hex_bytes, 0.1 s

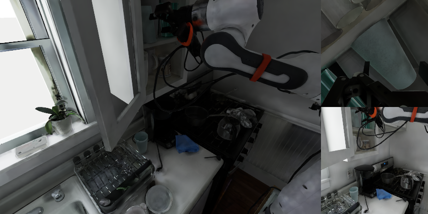R -14 62 667, -79 20 58, -56 -61 -56, 75. Camera 855, 0 56 83, 100 0 0

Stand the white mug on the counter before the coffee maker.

8377C28027FD83F8E4002
